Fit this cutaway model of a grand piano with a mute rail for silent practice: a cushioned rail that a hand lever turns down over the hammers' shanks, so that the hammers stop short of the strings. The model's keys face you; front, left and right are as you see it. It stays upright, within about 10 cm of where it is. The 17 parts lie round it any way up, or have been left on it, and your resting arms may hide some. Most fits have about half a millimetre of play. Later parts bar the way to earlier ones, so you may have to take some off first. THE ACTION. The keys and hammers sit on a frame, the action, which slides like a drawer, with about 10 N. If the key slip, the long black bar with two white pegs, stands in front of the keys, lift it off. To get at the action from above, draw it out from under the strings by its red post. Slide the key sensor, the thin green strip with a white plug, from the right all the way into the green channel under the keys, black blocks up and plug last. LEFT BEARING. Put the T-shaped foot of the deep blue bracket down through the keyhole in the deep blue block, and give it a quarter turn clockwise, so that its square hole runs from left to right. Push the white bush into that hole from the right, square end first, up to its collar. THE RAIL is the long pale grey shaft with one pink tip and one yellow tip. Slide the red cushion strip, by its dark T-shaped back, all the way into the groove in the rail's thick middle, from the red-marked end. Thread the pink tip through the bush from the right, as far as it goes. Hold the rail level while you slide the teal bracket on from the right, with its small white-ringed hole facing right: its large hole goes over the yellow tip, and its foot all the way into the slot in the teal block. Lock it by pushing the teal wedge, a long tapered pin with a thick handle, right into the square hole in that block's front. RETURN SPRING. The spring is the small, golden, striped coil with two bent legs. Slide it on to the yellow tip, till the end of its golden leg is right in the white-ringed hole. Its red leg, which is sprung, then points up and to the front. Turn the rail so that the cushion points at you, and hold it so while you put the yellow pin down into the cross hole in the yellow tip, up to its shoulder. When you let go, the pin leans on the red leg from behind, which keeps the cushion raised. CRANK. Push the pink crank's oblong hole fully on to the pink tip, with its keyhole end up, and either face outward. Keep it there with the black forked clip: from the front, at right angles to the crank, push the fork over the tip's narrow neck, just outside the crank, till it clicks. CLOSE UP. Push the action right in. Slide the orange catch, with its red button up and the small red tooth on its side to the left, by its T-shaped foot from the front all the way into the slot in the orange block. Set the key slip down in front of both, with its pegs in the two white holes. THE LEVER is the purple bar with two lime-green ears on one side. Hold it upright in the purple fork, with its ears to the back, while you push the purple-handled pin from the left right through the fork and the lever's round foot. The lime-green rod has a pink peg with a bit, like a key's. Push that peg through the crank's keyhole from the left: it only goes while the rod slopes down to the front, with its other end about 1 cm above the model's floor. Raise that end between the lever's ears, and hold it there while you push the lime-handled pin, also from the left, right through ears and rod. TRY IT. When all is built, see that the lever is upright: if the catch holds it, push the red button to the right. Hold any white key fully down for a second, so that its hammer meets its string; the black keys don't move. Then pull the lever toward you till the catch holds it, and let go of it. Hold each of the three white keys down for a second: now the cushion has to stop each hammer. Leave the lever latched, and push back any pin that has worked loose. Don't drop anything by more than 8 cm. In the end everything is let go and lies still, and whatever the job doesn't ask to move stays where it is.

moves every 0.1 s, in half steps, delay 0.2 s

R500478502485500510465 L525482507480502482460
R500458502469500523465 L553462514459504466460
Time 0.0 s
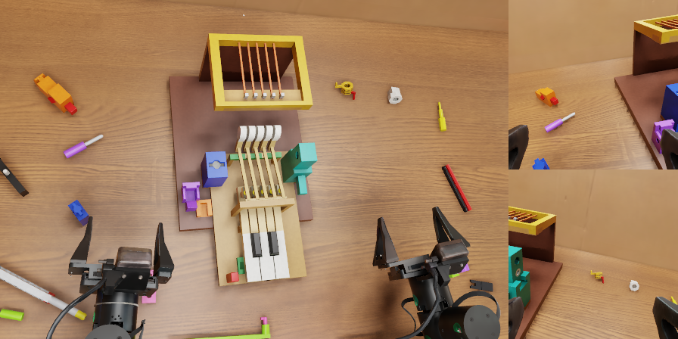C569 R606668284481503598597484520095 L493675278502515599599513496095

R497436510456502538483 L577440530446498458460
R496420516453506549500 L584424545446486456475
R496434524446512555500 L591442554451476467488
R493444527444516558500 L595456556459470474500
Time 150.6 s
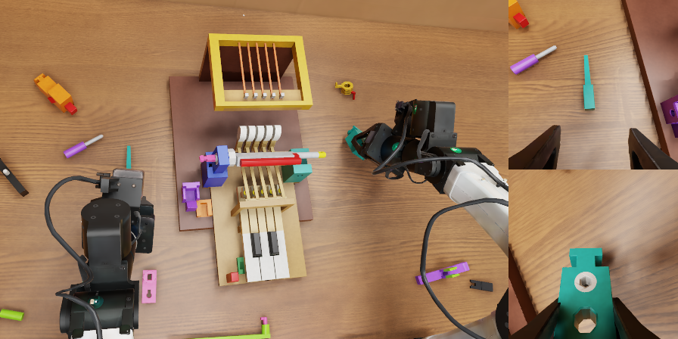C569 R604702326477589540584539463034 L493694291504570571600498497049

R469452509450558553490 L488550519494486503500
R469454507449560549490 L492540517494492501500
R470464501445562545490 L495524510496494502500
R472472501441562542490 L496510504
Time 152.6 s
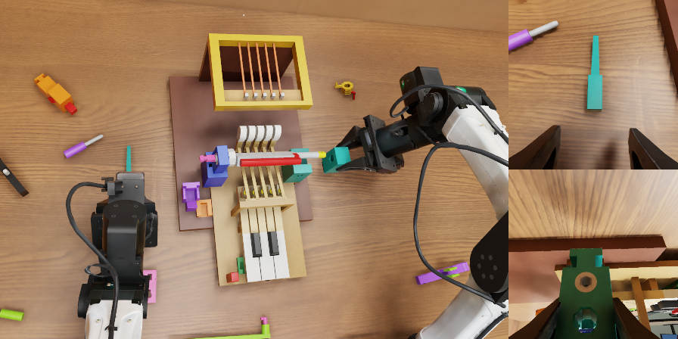C569 R587694314442581490512496401034 L492707294496571570600500506049

R499492506
R500496502
hold
hold
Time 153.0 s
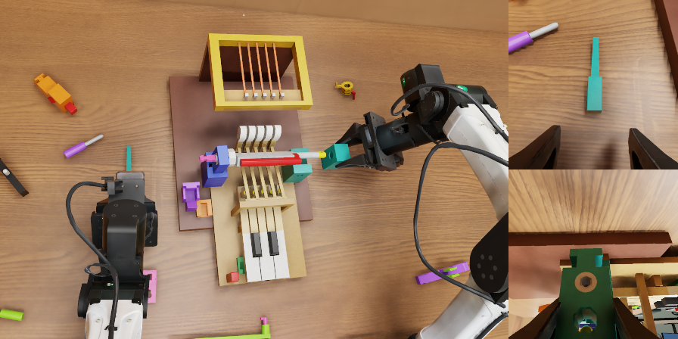C569 R587693315441580491512497401034 L492707294496571570600500506049

hold
R494498499
R488496499
R490498499
R488498497500500502490
R488498499
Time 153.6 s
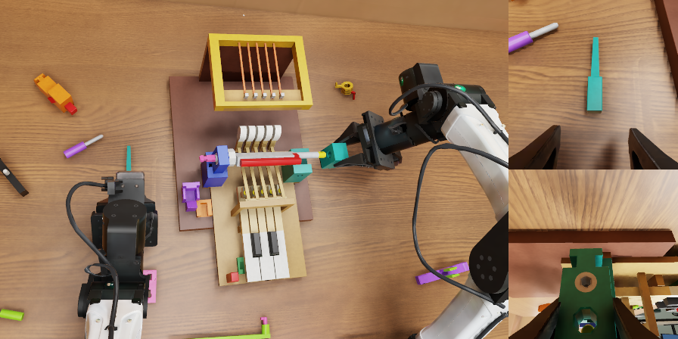C569 R585693315441581491512498401034 L492707294496571570600500506049

R490498497
R492498495
R498500496
hold
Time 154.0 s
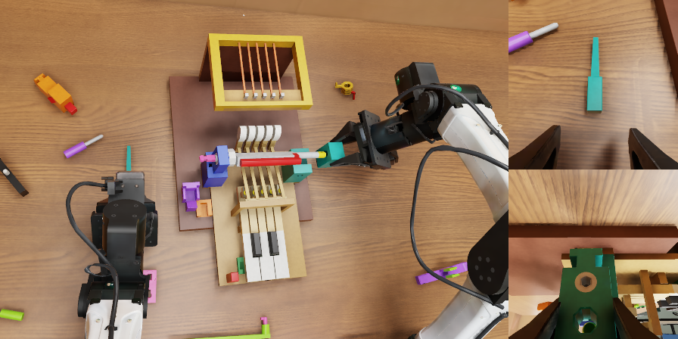C569 R584693316441580491513499401034 L492707294496571570600500506049

hold
R500500496
R500500496
R500502496
R500504496
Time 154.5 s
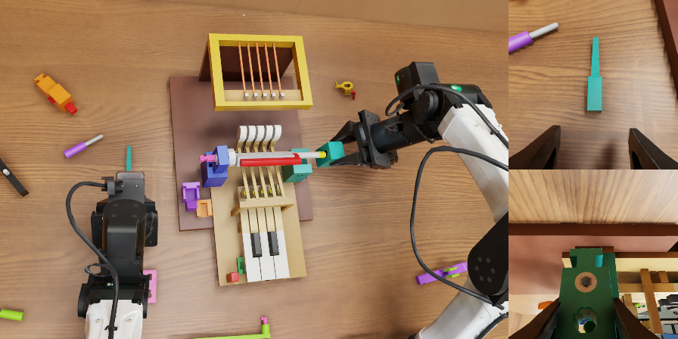C569 R583692316441580492512499401034 L492707294496571570600500506049

R500504496
R500504496
R500504496
R500504496
R500504496
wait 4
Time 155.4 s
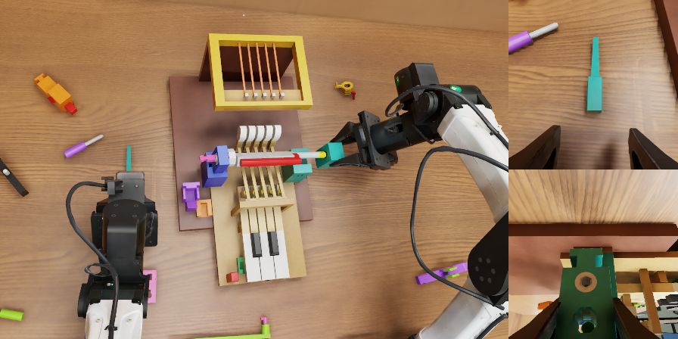C569 R583693315441580491512498401034 L492707294496571570600500506049

R494500499
R490498499
R484498496
R484496496
R484496496
R484498496
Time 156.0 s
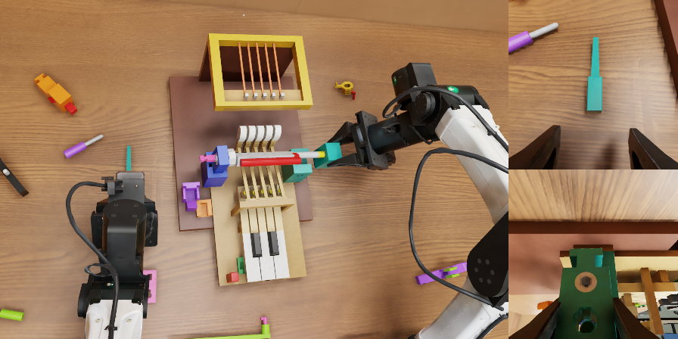C569 R582692315441580492512499401034 L492707294496571570600500506049

R488498497
R494500497
hold
hold
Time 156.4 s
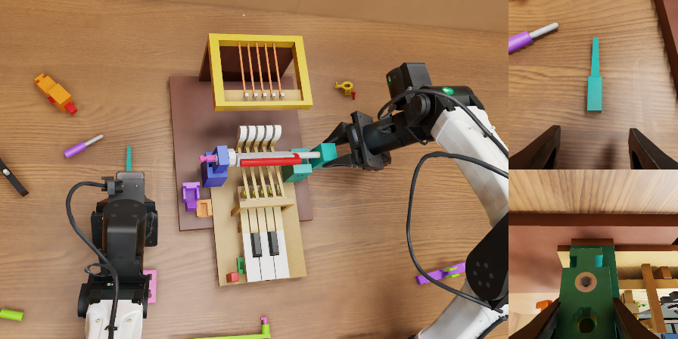C569 R580692315441580491512499401034 L492707294496571570600500506049

hold
R498492498500500496490
R494484495503500490490
R494476495503502486490
R496472496504502484490
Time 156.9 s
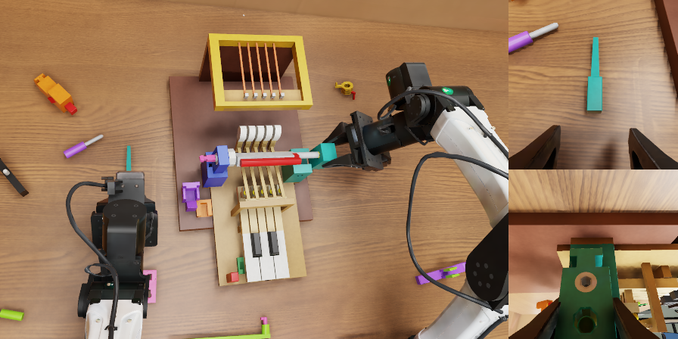C569 R579692314441580492512499401034 L492707294496571570600500506049

R500474496502504482490
R500472498502504482490
R499476506505504486490
R501480510507502493490
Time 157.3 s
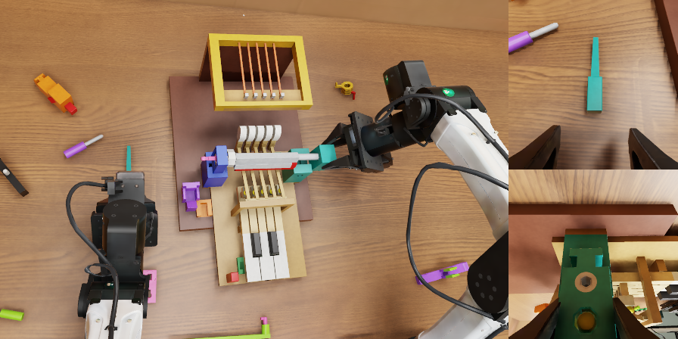C569 R578688312447584492511497401034 L492707294496571570600500506049

R501484512507502495490
R501488512504500496490
R501488512
R501488512504500496490
